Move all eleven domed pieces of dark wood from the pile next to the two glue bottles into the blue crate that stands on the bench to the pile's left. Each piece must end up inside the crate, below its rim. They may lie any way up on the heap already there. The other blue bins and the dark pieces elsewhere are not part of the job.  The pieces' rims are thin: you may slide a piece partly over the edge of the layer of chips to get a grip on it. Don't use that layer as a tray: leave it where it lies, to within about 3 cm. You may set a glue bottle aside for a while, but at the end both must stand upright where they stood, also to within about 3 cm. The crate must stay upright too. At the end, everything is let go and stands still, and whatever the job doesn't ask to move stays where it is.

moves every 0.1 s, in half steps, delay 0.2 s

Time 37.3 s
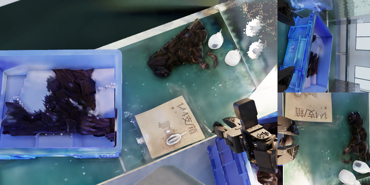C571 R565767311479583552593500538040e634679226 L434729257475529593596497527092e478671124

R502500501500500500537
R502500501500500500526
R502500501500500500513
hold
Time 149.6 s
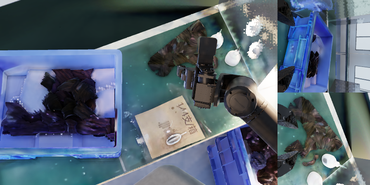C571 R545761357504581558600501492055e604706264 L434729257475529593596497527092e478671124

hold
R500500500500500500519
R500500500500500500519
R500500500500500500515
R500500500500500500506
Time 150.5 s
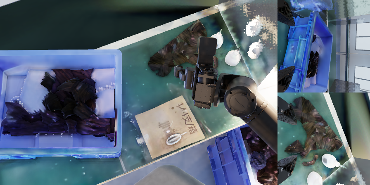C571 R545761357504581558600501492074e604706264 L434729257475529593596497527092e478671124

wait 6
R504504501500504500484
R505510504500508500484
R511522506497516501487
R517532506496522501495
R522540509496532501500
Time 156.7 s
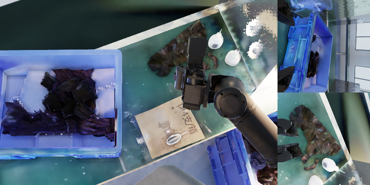C571 R538759356502581559600501494010e599709264 L434729257475529593596497527092e478671124

R531540521497458497500
R533540521497456497500
R528538517497456497500
R521542513499474497500
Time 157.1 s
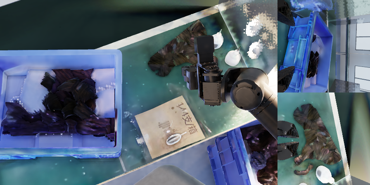C571 R542766359485582555597501524008e608702267 L434729257475529593596497527092e478671124

R515546511499494497500
R502540501
R500526500
R501514496
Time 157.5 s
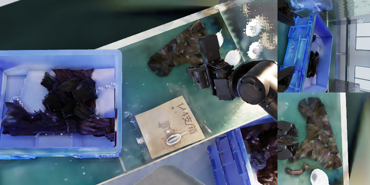C571 R545774362481583553594500534008e612697269 L434729257475529593596497527092e478671124

R501510490
R507508479
R512506470500496500500
R517506461
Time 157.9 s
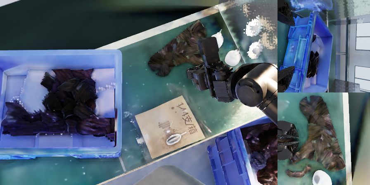C571 R546775360480582553594501535008e613697267 L434729257475529593596497527092e478671124

R518504457e522498465
R519504456498498499500e522498463
R520504458
R520504458500498500500
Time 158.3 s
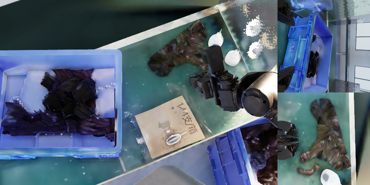C571 R548775353479583552593501536008e617696263 L434729257475529593596497527092e478671124

R519504456
R519504454
R519504456
R519506454
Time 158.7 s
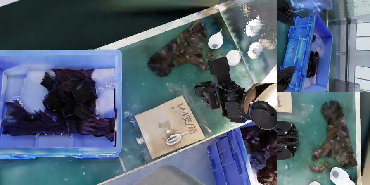C571 R552775345478582552593501537008e622693256 L434729257475529593596497527092e478671124

R519504454
R520504456
R520504456
R520504456
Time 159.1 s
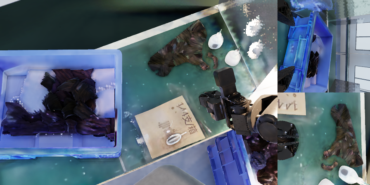C571 R556775335478582552593501537008e627689250 L434729257475529593596497527092e478671124

R521504454
R521504454
R520506452e513486460
R520506452e510488457
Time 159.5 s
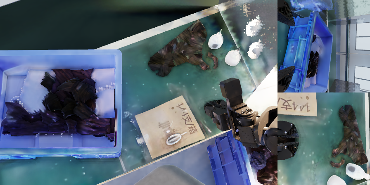C571 R559775328479582553593501537008e631685243 L434729257475529593596497527092e478671124

R520508450
R519510454
R518510457
R515510467
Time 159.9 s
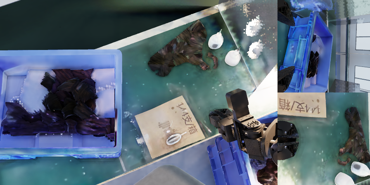C571 R562774322478582553593500537008e633682238 L434729257475529593596497527092e478671124

R510508474
R505492485
R502476492
R501464503
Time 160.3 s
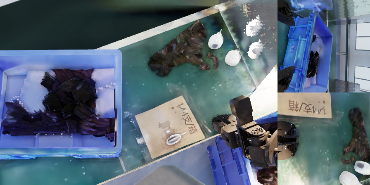C571 R563774317479583552593501537008e634679235 L434729257475529593596497527092e478671124

R501462504
R507478492501498498540
R514490482500498500540
R515498480500500500540e501492471
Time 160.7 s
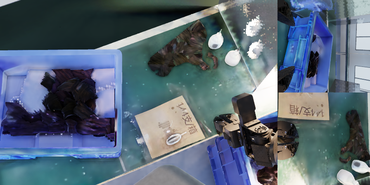C571 R564768317479583552593500537016e635676233 L434729257475529593596497527092e478671124

R513498485500500500540e500496475
R504498493500500500540
R504500499500500500531
R501500498500500500517
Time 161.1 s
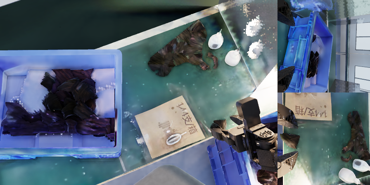C571 R566767314478583552593501538070e636675230 L434729257475529593596497527092e478671124

R503500499500500500507
hold
hold
hold
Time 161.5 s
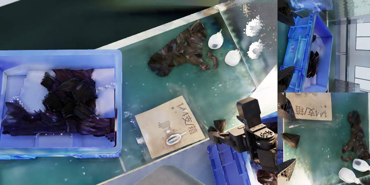C571 R566767314478583552593501538088e636675229 L434729257475529593596497527092e478671124

hold
R499504504500504500460
R495506509501506498460
R489516513498512499460
R485524520498516499460
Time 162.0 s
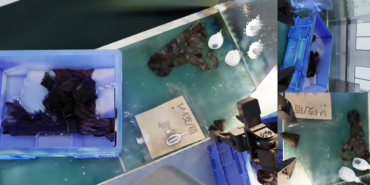C571 R566768315480583553593500536065e635677230 L434729257475529593596497527092e478671124

R486532518500510500460
R486536512499502502469
R494530504500500500483
R497520503500500500494
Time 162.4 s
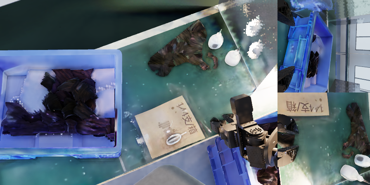C571 R564773318484583554596500529017e632682233 L434729257475529593596497527092e478671124

R497510495
R502504492
R506504483
R507504479
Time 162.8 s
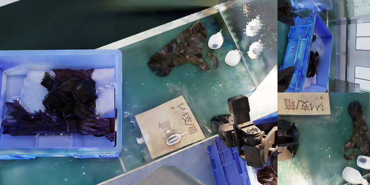C571 R564775318484582554596500529011e632684233 L434729257475529593596497527092e478671124

R506504481
R506504483
R503488490
R501472498
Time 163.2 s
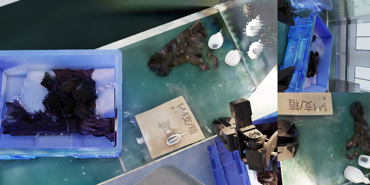C571 R565775316484583554596500529011e633682231 L434729257475529593596497527092e478671124

R498462506
R499460504
R503476490500492500540
R508488482500486500540
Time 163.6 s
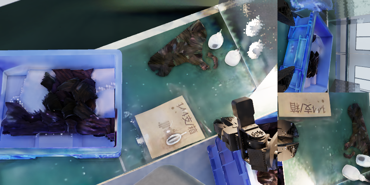C571 R565769316484583553596500529011e634679230 L434729257475529593596497527092e478671124

R511496478499488497540e508478482
R507496483501492498540e505486485
R502496494502496501539
R501500496500498500527
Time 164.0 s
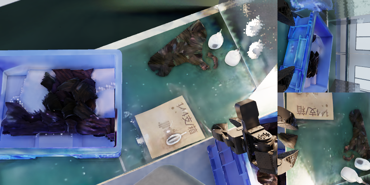C571 R566768312480583552593499537067e635675228 L434729257475529593596497527092e478671124

R500500500500500500514
R500498500500500500505
R500498500
hold
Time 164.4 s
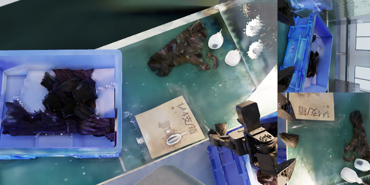C571 R566767312480583552593499537088e636674228 L434729257475529593596497527092e478671124

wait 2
R499500497501502504500
R499500496501506509500
R506500489505514518491
R506498483508520528491
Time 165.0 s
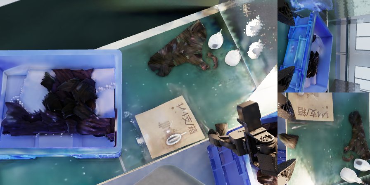C571 R566767312478582553593502536088e635674223 L434729257475529593596497527092e478671124

R514502469509530537480
R514502464511536545484
R517508455512542554474
R517508453514548561481
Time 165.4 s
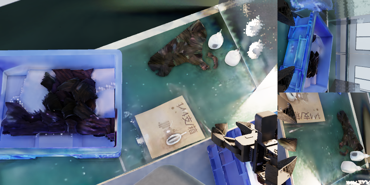C571 R567764308467566567594531516068e626675203 L434729257475529593596497527092e478671124

R515518452510546566477
R510522461511540569485
R510526474510532573489
R507532477508524578495
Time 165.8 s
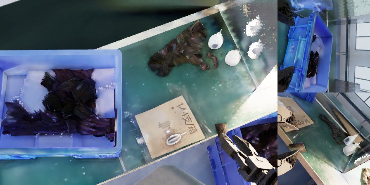C571 R569765302463544582574567497045e613680188 L434729257475529593596497527092e478671124

R511536487509520576500e490556537
R507540490509520576500e494564551
R497536501507514563500
R492530512505512550500
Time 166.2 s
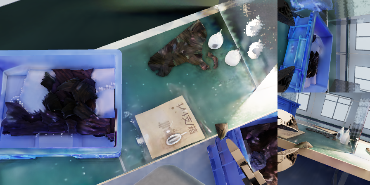C571 R571771298460514590523597495041e606690190 L434729257475529593596497527092e478671124

R488514530504506527500
R483510539500502506500
R488500532e511510525
R491498520e516504522
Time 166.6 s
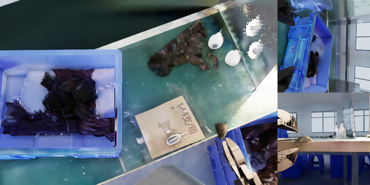C571 R568775303462505592501600496041e604698197 L434729257475529593596497527092e478671124

R490500505502498501460
R494500500502500501460
R499502497501500498470
R499504497499500497489
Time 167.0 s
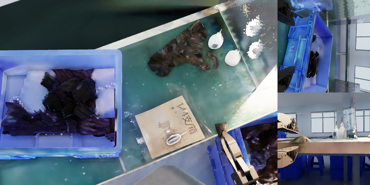C571 R567774306462503593501600497012e606700200 L434729257475529593596497527092e478671124

R499504497498500499489
R499504496498500499489
R499504496
R501504496
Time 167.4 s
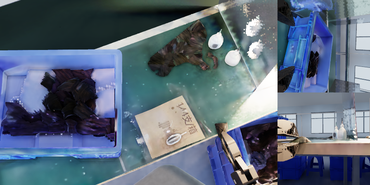C571 R567774306462503593501600497012e606699200 L434729257475529593596497527092e478671124

R501504498
R501504498
R501504498
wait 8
R501494498
R501486498
R500466500
R501444504
R489426515506498494490
R478422522506498487490e526464485
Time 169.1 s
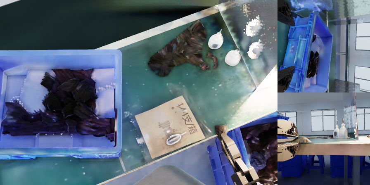C571 R567770304462506592502600494012e608696197 L434729257475529593596497527092e478671124

R451416535505492472490e526464490
R424418541503486457490
R415408548505486453490
R413406550504486455490
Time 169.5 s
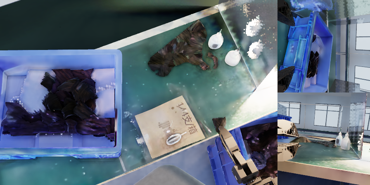C571 R559759310460516590525597494012e612690195 L434729257475529593596497527092e478671124

R411402549504484455490
R413404550504484455490
R408400552506484454490
R406402552506484454490
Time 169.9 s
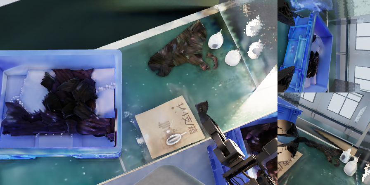C571 R541744319462537585564577496012e615691202 L434729257475529593596497527092e478671124

R397408547506484456490
R392412543508484456490e459590621
R376422534509478465490e436590627
R367430527510474476490
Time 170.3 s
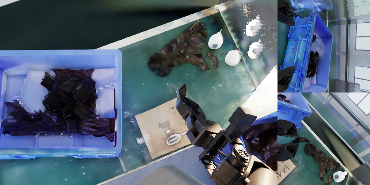C571 R522733326469551580587548503012e611703222 L434729257475529593596497527092e478671124

R363452515506474481490
R362466506506474481490
R361474500506474481490
R362476498504474480490
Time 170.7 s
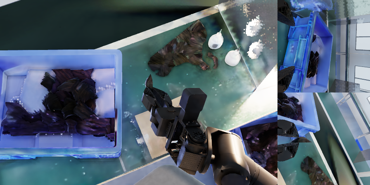C571 R500728327466555576593533517012e595715241 L434729257475529593596497527092e478671124

R360478497504476482490e366514577
R362478498504476482490e366500570
R365482496502476480490
R367482497502476480490
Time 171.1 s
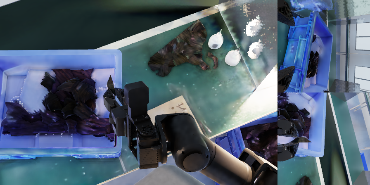C571 R471728325464562570593515534012e568718259 L434729257475529593596497527092e478671124

R373498495500474479490
R382514496499474477490
R420544500493486483490e446456558
R451564501489494490490e476468543
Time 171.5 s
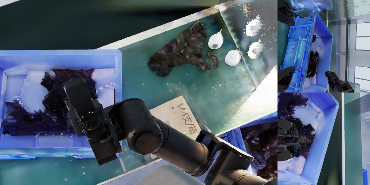C571 R448731323465569563587501548011e549713269 L434729257475529593596497527092e478671124

R482568503488498492490
R493554502489498494490
R493532502494498500490
R493516502496498501490e510486528
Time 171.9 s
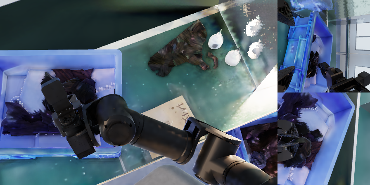C571 R445744323469576557587499549011e545709275 L434729257475529593596497527092e478671124

R493502502497500501534e510484528
R496494507502498501534
R494490500501498503528
R494492500501498503512
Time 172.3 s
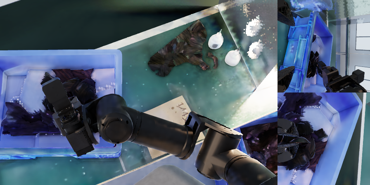C571 R445747323470577556587499549032e545707277 L434729257475529593596497527092e478671124

R494490500
R493490502
R495492503
R497496501
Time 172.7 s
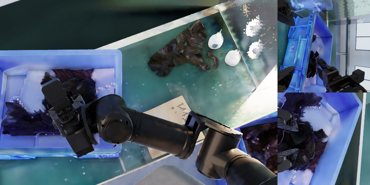C571 R444747323469577556587499550043e546707277 L434729257475529593596497527092e478671124

hold
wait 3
R503488503
R506478506501500503500
R519454519505500504500
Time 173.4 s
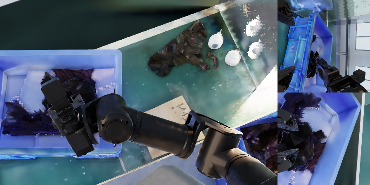C571 R444745324468577556586500550043e547706279 L434729257475529593596497527092e478671124

R534440526506500502500e535480541
R563438552507508504500e556478547
R588448572508512502500
R605474580504514501508
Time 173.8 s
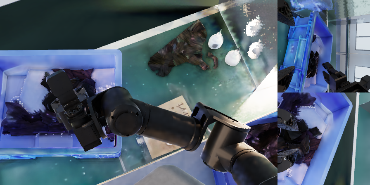C571 R454734331468574559588500548043e555705283 L434729257475529593596497527092e478671124

R609490586502516501508
R613502585501516498510
R612502582500516500507
R612502584502516501509
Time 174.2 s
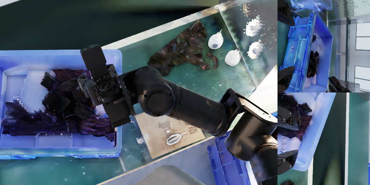C571 R473732346473573563592499539051e568702288 L434729257475529593596497527092e478671124

R613504585502516501506
R612512582500516500508
R614520583498518499506
R613536580494524498500e532496491
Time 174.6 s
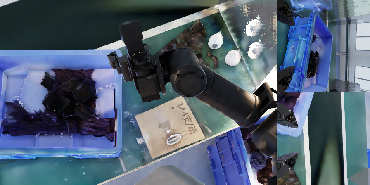C571 R495732363479572567596500530060e582699289 L434729257475529593596497527092e478671124

R611546580492528499500e515502492
R606560576489530501500
R606566576488530498500
R604568574488530498500
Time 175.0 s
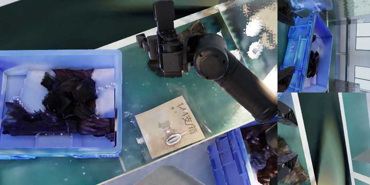C571 R517740380491575566599501512064e588697289 L434729257475529593596497527092e478671124

R602564575490530499500
R601564572490528499500
R597562569490528499500
R582552560492524499500e462484526
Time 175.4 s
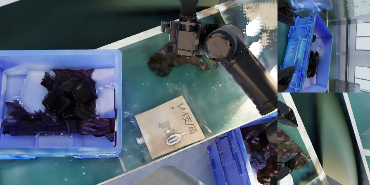C571 R540755397506580559599501489064e585694292 L434729257475529593596497527092e478671124

R564544548492518499500e458482526
R539530529494512500500
R527516519498510499500
R508508507
